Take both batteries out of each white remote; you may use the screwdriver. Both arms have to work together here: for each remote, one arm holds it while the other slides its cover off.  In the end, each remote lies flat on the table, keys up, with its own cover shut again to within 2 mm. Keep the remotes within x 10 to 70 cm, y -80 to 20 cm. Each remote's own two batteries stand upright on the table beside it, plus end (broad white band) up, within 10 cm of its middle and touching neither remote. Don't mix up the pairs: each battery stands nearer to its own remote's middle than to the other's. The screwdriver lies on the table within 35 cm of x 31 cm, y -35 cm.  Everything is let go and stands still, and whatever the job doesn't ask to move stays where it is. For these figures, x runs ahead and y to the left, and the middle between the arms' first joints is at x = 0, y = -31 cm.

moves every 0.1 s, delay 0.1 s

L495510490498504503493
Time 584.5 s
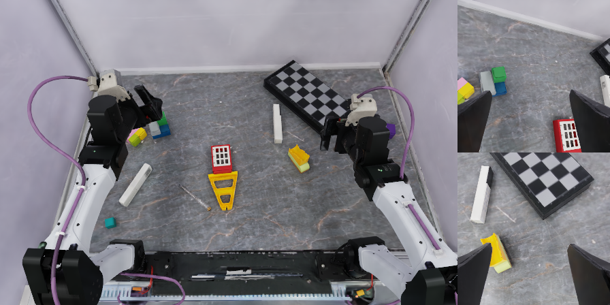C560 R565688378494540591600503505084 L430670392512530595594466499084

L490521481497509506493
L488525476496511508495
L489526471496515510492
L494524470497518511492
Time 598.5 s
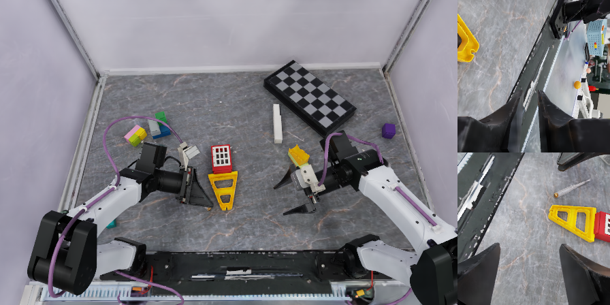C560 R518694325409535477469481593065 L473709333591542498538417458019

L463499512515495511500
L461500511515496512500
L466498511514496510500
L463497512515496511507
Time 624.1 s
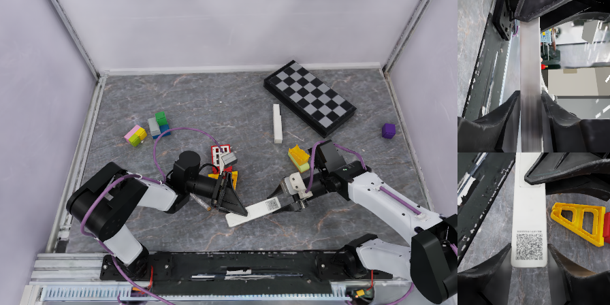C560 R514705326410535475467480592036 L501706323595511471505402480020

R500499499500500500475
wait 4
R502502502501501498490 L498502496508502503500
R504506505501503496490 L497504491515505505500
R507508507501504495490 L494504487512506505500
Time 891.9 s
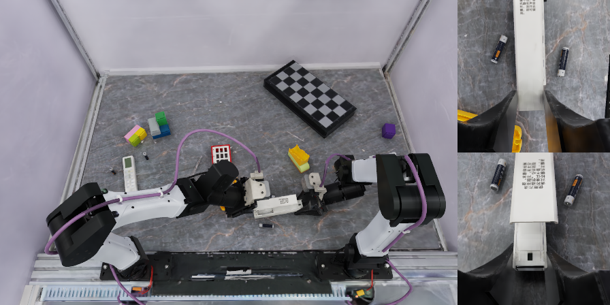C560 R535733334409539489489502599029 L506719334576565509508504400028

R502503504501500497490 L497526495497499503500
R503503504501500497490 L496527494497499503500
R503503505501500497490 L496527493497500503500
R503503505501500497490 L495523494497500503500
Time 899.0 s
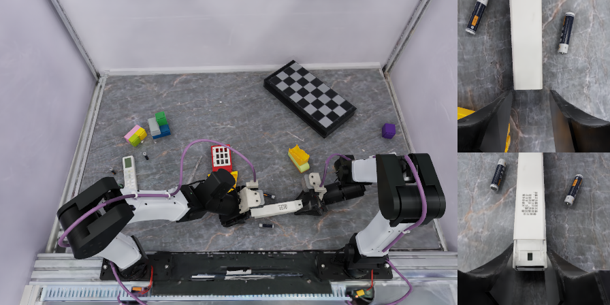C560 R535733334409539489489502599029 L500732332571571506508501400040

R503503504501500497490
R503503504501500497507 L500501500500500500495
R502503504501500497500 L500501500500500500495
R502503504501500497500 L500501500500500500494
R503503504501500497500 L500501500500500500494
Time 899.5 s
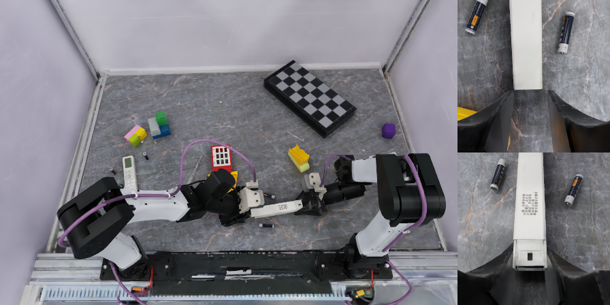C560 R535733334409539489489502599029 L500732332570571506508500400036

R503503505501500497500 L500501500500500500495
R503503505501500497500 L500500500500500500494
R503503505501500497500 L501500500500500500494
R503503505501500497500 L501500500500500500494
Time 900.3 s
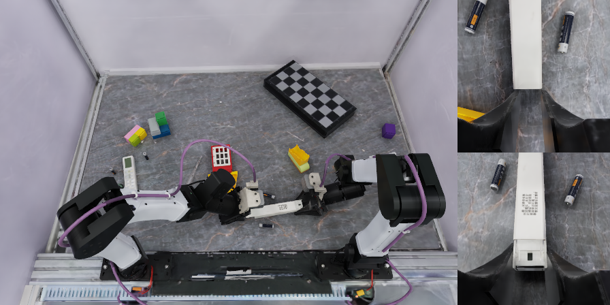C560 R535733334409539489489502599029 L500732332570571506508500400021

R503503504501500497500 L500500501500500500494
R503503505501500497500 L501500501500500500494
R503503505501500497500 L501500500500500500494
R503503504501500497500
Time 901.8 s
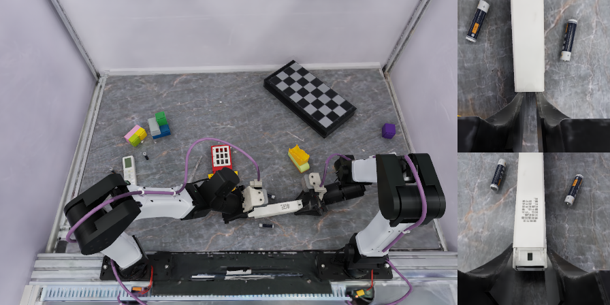C560 R535733334409539489489502599029 L503733333570571505508500400011

R503503505501500497500 L513494503
R503503504501500497500 L513492504
R503503505501500497500 L513490504502499497500
R503503505501500497500 L513490504503499496500
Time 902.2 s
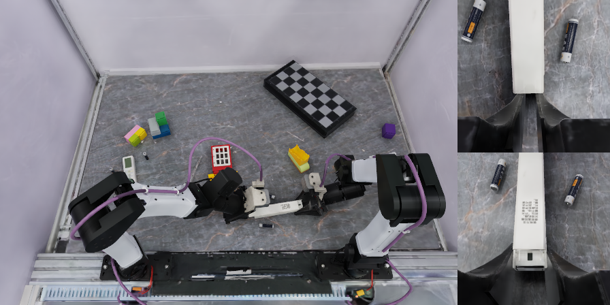C560 R535733334409539489489502599029 L503734333568573504508499400011

R503503504501500497500 L513490504503499496500
R503503504501500497500 L512490504503499496500
R503503504501500497500 L513490504503499496500
R503503504501500497500 L510491505502499497500
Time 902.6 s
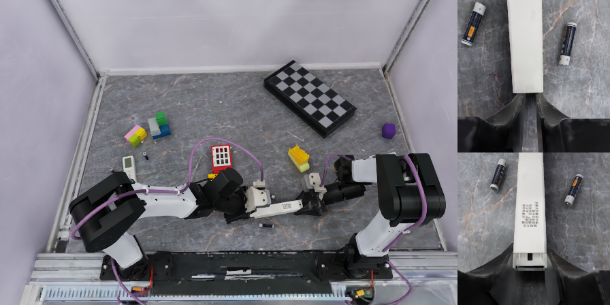C560 R535733334409539489489502599029 L504733333569572504507499400011

R503503504501500497500 L506494505
R503503504501500497500 L503496504
R502503504501500497500 L503496504
R502503504501500497500 L503496504
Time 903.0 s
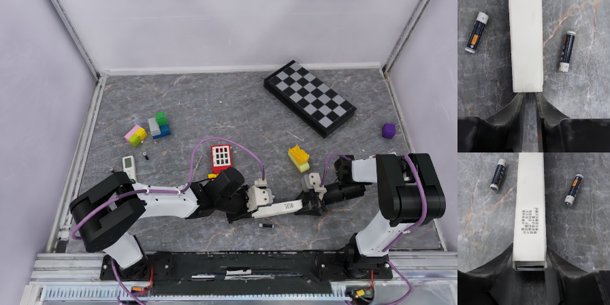C560 R535733334409539489489502599029 L505732333570572505508499400011

R503503504501500497500 L503496503
R503503505501500497500 L503497503
R503503505501500497500 L503497502
R503503505501500497500 L503497502
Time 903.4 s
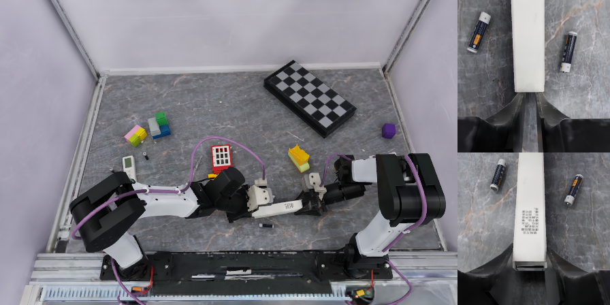C560 R535733334409539489489502599029 L505732333569572506509500400011

R503503505501500497500 L502497502
R503503505501500497500 L502497502
R503503504501500497500 L502497501
R503503505501500497500 L502498501
R503503505501500497500 L502497501
R503503504501500497500 L502498501
R503503505501500497500 L502497501
R503503504501500497500 L502498501
R503503504501500497500 L502498501
R503503504501500497500 L502498501
R503503504501500497490 L505497502
R503503504501500497490 L508497502
R502503504501500497490 L508497502
R503503504501500497490 L510498501
R503503504501500497490 L509500498
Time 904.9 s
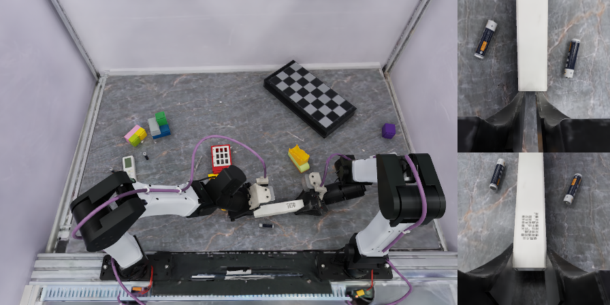C560 R535733335408539489489502599029 L507731334570571507509501400011

R502503504501500497490 L510500498
R502503504501500497490 L510500498
R502503504501499497490 L509499498
R502503504501500497490 L510499498
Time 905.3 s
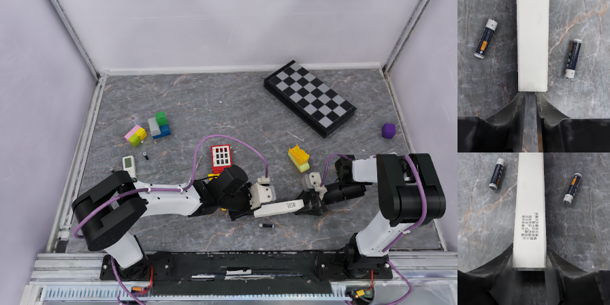C560 R535733335408539490490502599029 L507731335569572507510501400011

R502503504501499497490 L510499498
R502503504501499497490 L510499498
R502503504501499497490 L510499498
R502503504501500497490 L510499498
R502503504501499497490 L510499498
R502503504501499497490 L502492497500501498510
R502503504501500497490 L495486497500501498510
R501488503501499497490 L491481498501502497517
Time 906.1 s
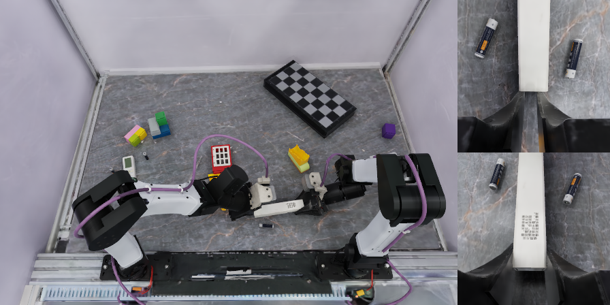C560 R535733335408539490490502599029 L507731335568573508510501401016

R501473502501499497490 L486477497501502497510
R501469502501500497490 L486482496501503498507
R498462504494503498490 L478493497502502501500
R493460505486506501490 L473504498503503504500
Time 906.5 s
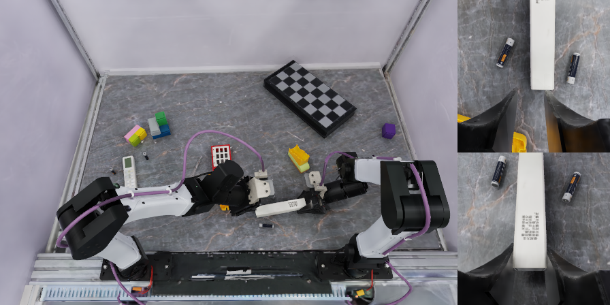C560 R536730335411544490489501599029 L508721337575565513511507401029

R490458509479509503490 L470507501506502505505
R487457512475511504490 L468509502508502505505
R486459513473512504490 L469512503509502505506
R485461513471513505490 L470514506509501505500
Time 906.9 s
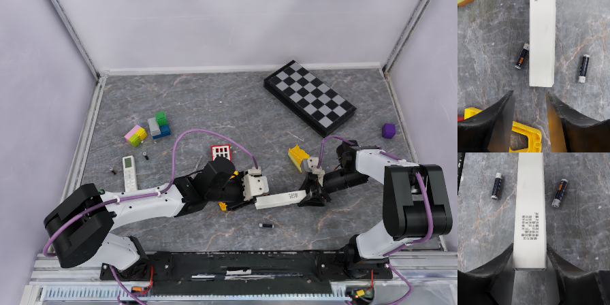C560 R536723338412545489496516599029 L506714341579559518510517402033

R484464512470513505490 L471515509510500505500
R484465512470514506490 L473514509510500505500
R483464513470514507490 L474514509511500505500
R483463514471514508490 L474513510511500504500
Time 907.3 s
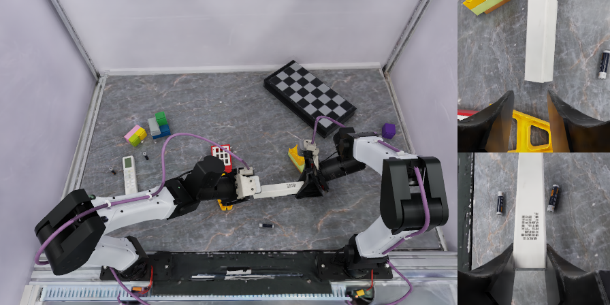C560 R534718343412545488508540591029 L503711345581552526511529405035

R482461515471514508490 L474513510511500504506
R481460514471514509490 L475513510511500504506
R481459514472514509490 L477513509511500504507
R481460514472514509490 L477513509511500504500
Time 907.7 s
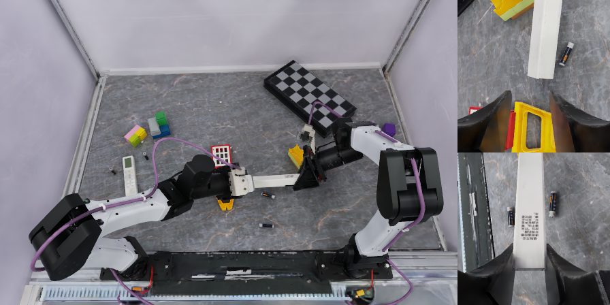C560 R532713348411543488521563574029 L500706352583543535514544411042

R482460515472514509490 L477514509511500504500
R481459516472514509490 L478513509511500503500
R482458516472514509490 L480512508511501503500
R482458516472514509490 L481512508510502502500
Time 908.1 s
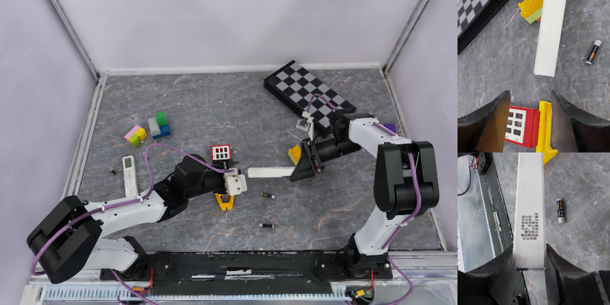C560 R530709351410542490529578556029 L497703357584535542517555419043

R482458516472513510490 L482512507510502502506
R482458516472513510490 L483513506510503502506
R482458517472513510490 L484516504509503503506
R482457516473513510490 L485518505509503503500
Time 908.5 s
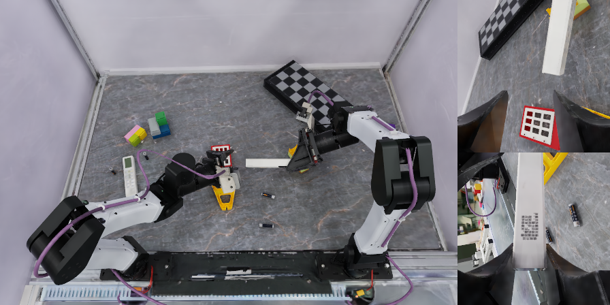C560 R528704356409540491536589530029 L494698362585523548522567429049

R482456517473513510490 L485520505508503503500
R483457518474513510490 L486520506508503503500
R483457520475513509490 L486518506508503503505
R484457520475512509490 L487516505509503502505
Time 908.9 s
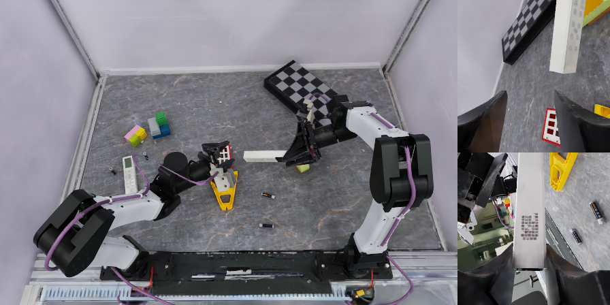C560 R525699360408538494538592500029 L491694368585513551525576440051

R484456520476512510490 L487516505509503502506
R484457520476512510490 L488517505508502502500
R485457520476512510490 L488516505508502502500
R485456520476511510490 L488515505508502501500
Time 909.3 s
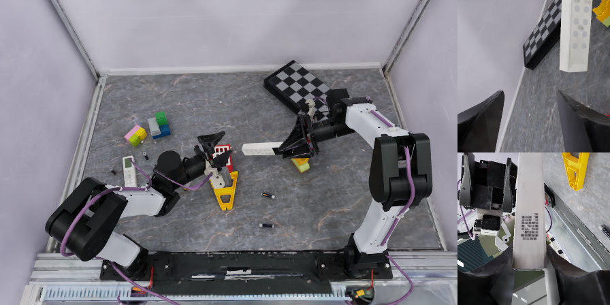C560 R523694364407538497537588471029 L489691373586501552528583452057

R487459516484508510490 L503512497504502503500
R489465510491504510490 L518509489500502504500
R492470505497501510490 L528506483497502505500
R493472503501499510490 L528504486495500505500
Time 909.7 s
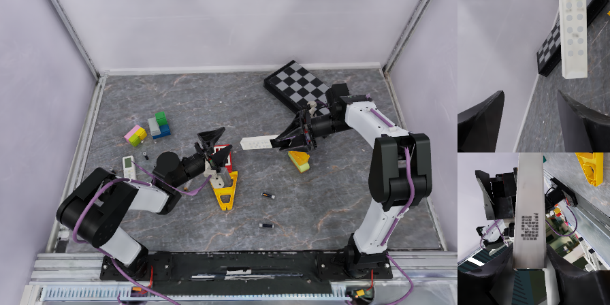C560 R521691368407538500533581452029 L491688373587493549529587460057

R493472502503498510490 L519509493493497506500
R493472502504498510490 L507518498492495508500
R494474501504498510490 L505524499491496509500
R496480500503498508490 L504527499491496509500
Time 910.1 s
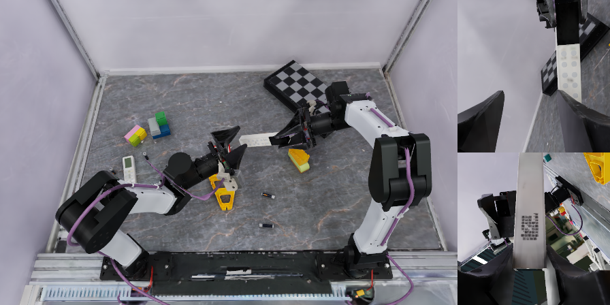C560 R520688369406535500531582451029 L500682369588490547531587462057

R498486498502499506490 L506524497492497509500
R499490498502499504490 L506522497492498508500
R500494498 L504524497492498509500
R500497498 L503524498492497509500
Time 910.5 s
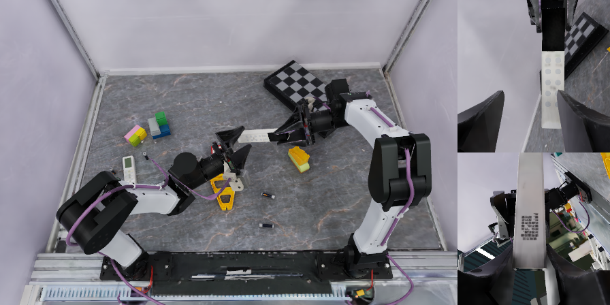C560 R519684370404529499526584453029 L503681369587490548531587461057

R500498498 L504524497492498509500
L504523497493498508500
L501523498493498508500
L498525498493498508500
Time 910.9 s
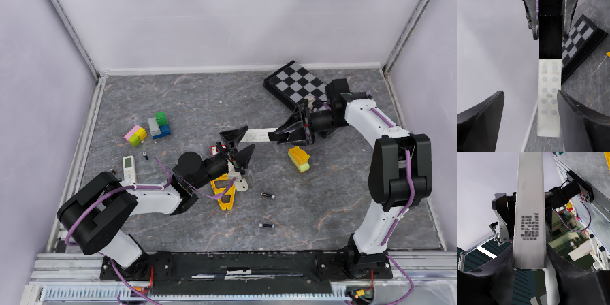C560 R519683369404528499525585453029 L505680368587491548531587461057

L497527499493498509500
R500503500 L497527499493498509500
R500503500 L497526498493499509500
R500503500 L497526498493499509500
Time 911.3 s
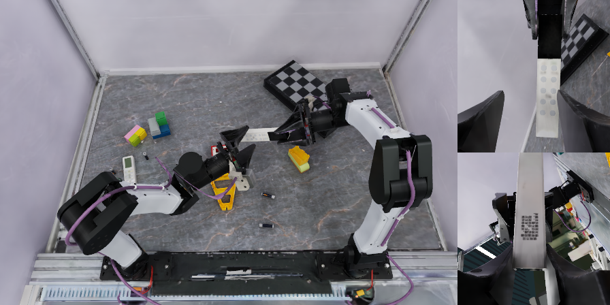C560 R519683369404528499525585454029 L506680368587491549531586461057

R501503500 L497524498494499508500
R501503500 L497520498495499506500
R501503500 L497517498496500505500
R501502500 L497514498497500504500
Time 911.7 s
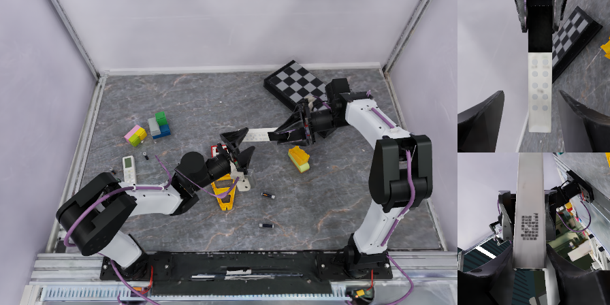C560 R519683369404528499525585454029 L505684369586497550527586458057

R501503500 L498510498498500503500
R501502500 L498506499
R501502500
R500502500
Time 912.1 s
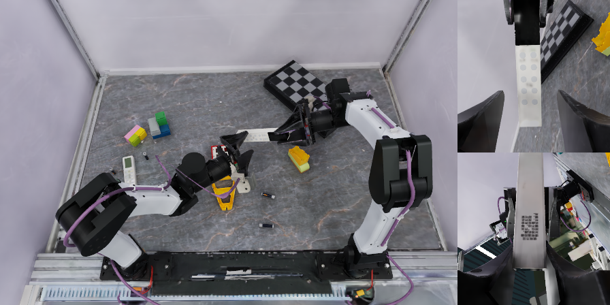C560 R519683369404528499526585454029 L505687368586501550525586456057

R500502501 L500498500
R500502501 L500497500
R500502501 L500497500
R500502501 L500497500
R500502501
R500502501
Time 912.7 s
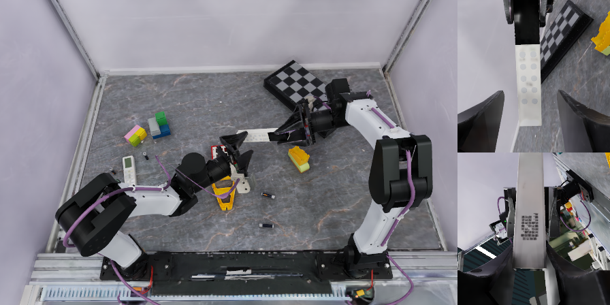C560 R519683369404529499526585454029 L505687368586501550525586456057

hold
L506499505
L511500509
L514500511
L514500511
L513498510
L513497509
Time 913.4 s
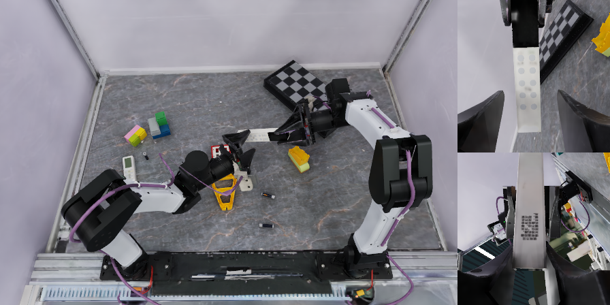C560 R519683369404529499526585454029 L507687370586502550524586456057

L514497510
L514499510
L514500509
L514499509
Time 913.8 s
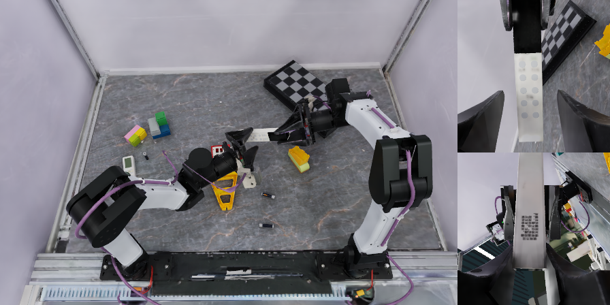C560 R519683369404529499526585454029 L509687372586501551525586456057

L512498507
L509498506
L507499504
L507500504
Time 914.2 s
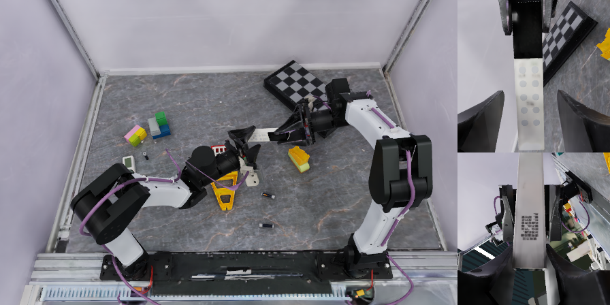C560 R519683369404529499526585454029 L510687373586501550525586456057

L507500504
L507500504
L506499503
L503499502
L501498501
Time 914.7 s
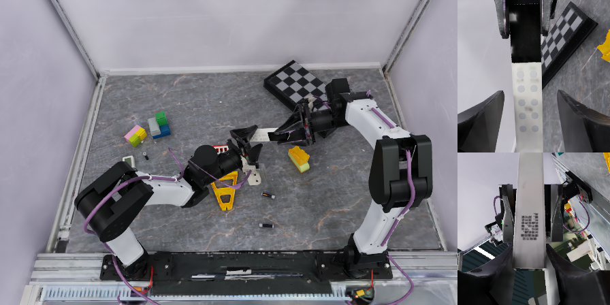C560 R519683369404529499526585454029 L512687374586501550525586456057

hold
hold
L500501500500500500460
L500500500500500500460
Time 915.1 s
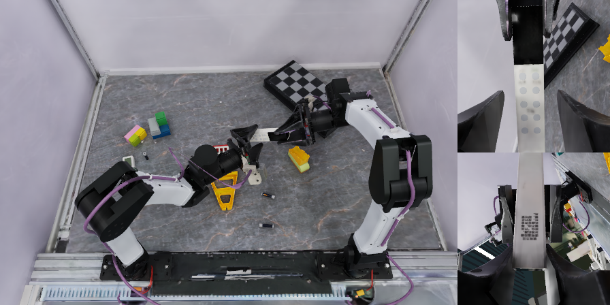C560 R519683369404529499526585454029 L512687374586500550525586456051

L500500500500500500464
L500500500500500500482
L500501500500500500482
L500500500500500500482
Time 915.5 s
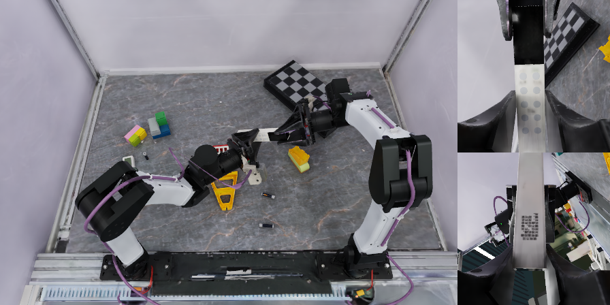C560 R519683369404529499526585454029 L512687374586500551525586457029

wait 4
R500500500499500500527
R500500500499500500527
R500500500499500500522
hold
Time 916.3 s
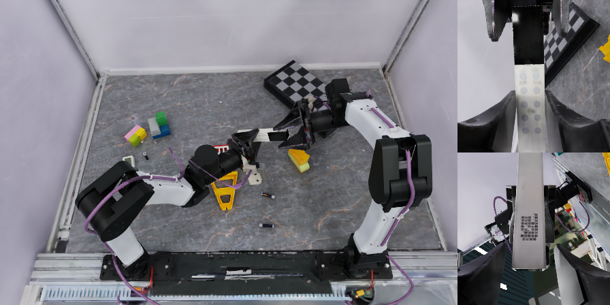C560 R519684369404529499526585454054 L512687374586500551525586456029

hold
hold
hold
R515495502
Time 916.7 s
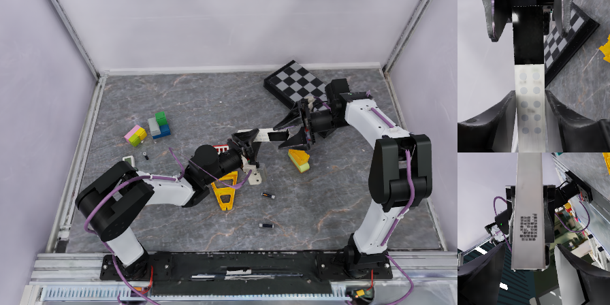C560 R519684369404529499526585453055 L512687374586500551525586456029

R529492506
R529491506
R530488505508499498500 L492504502
R525487498512497496500 L484508504
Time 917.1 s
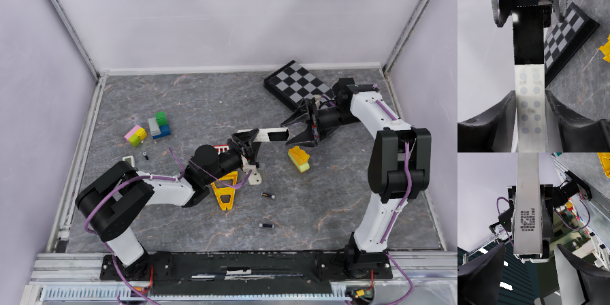C560 R527684372405530500526583450055 L512687374586500551525586456029

R524484498519495491500 L483511505494496499490
R526487501523495487500 L484514504487492499490
R530490502525496484500 L490516502481489498490
R530491502526495483500 L490517503477486498490
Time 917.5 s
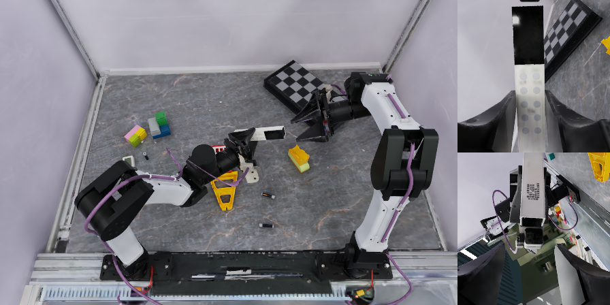C560 R532679373406535502532587463055 L509689376584502554527585454029

R527490501527495482500 L495515503476484497490
R525488500529495482500 L498512505476483496490
R523487499530495481500 L500511507476482495490
R523483499532495481500 L501514507475481495490
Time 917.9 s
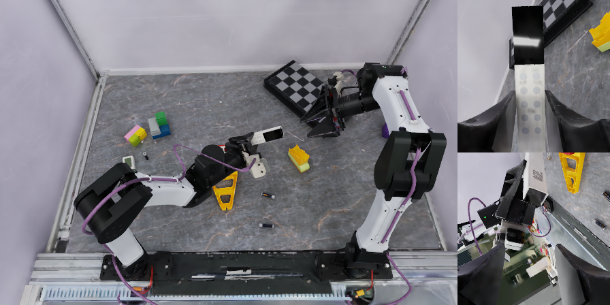C560 R540679374412548507546587482055 L510695377576514564536572441029

R523481502533495481500 L500517506474481496490
R523482505534495481500 L500520505473481497490
R524484506534496480500 L499524504472482498490
R524484508534496480500 L498528503472482499490
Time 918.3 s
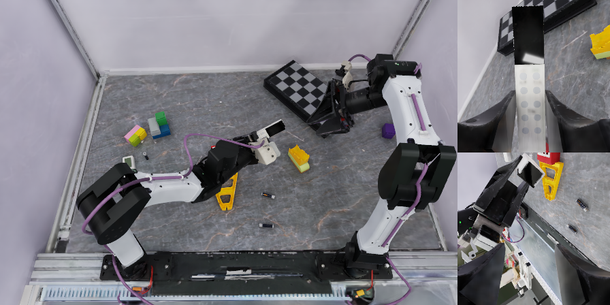C560 R544676373418556514557582501055 L512695379567523570548559435029

R525483509535496480500 L498530501472482500490
R526484509534496480500 L499530500472482500490
R526485510534496480500 L500531500472482499490
R526487510533496480500 L501533499472481499490
